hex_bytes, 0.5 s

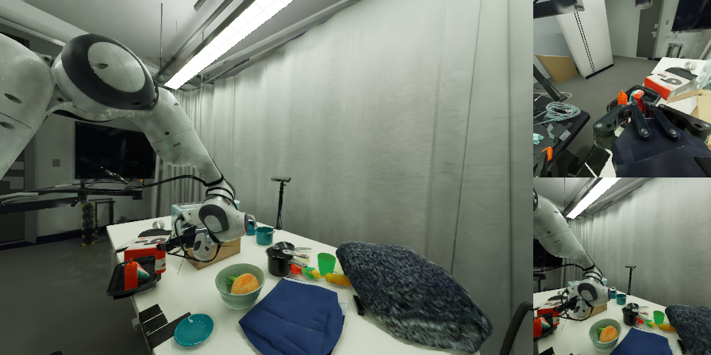R -384 294 610, -94 32 12, 15 7 99, 13. Camera 449, 0 4 100, 100 -3 0

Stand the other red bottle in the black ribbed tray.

7F57889067FC8997EAFFF
